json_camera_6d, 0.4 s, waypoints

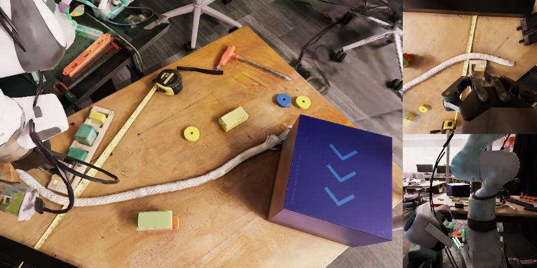R -292 80 578, -1 45 89, -96 -27 13, 27. Camera 588, 0 -46 -89
{"arm": {"position": [-0.292, 0.080, 0.578], "rotation": [-0.295, 0.851, -0.434, -0.955, -0.266, 0.128], "gripper": 0.027}}

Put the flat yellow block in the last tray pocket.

{"arm": {"position": [-0.290, 0.086, 0.579], "rotation": [-0.287, 0.854, -0.435, -0.958, -0.257, 0.127], "gripper": 0.000}}
